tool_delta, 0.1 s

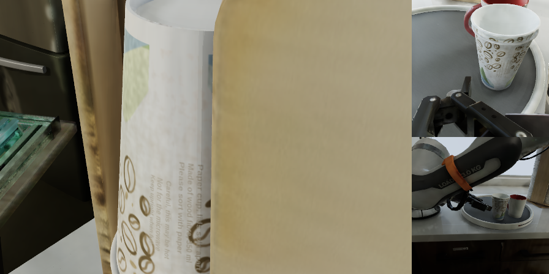R 157 376 811, -29 46 -84, -94 0 33, 85. Camera 483, 0 53 85, 100 0 0

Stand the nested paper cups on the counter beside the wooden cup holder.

R504496500502501499500
